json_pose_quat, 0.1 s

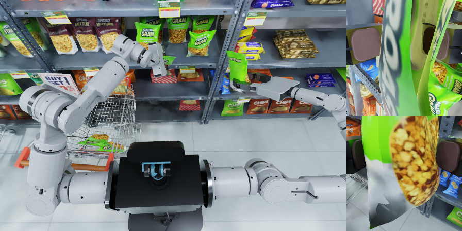R 570 -454 107, 72 50 -48, 50 -85 -14, 69. L 701 -26 120, 69 -15 -70, 72 11 69, 20. Camera -146 -30 928, 51 -3 -86, -4 -100 1
{"right": {"position": [0.570, -0.454, 0.107], "rotation": [0.192, -0.838, -0.190, -0.474], "gripper": 0.069}, "left": {"position": [0.701, -0.026, 0.120], "rotation": [0.328, 0.636, 0.669, 0.201], "gripper": 0.020}}

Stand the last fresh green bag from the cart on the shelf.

{"right": {"position": [0.569, -0.452, 0.108], "rotation": [0.194, -0.837, -0.191, -0.475], "gripper": 0.055}, "left": {"position": [0.721, -0.079, 0.117], "rotation": [0.340, 0.690, 0.599, 0.223], "gripper": 0.012}}
